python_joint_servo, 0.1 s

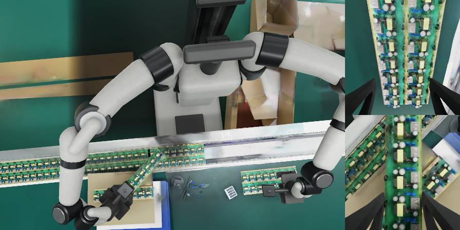R joints -89 53 -103 -50 46 -64 -95, 412 -326 113, -32 35 -88, 73 68 0, 46. L joints -95 60 -97 -96 17 21 -63, 455 284 63, 0 1 -100, -100 1 0, 66. Torso joints 394. Base. Camera 270 -138 919, -16 2 -99, 9 100 0
right.servo_j([-1.554, 0.918, -1.789, -0.874, 0.803, -1.122, -1.655])
right.gripper.move(0.046)
left.servo_j([-1.654, 1.048, -1.689, -1.668, 0.296, 0.359, -1.102])
left.gripper.move(0.066)
torso.move(0.394)
base.move(0.000, 0.000, 0.000)

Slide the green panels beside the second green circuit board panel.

right.gripper.move(0.000)
left.servo_j([-1.680, 1.054, -1.679, -1.669, 0.296, 0.359, -1.116])
left.gripper.move(0.067)
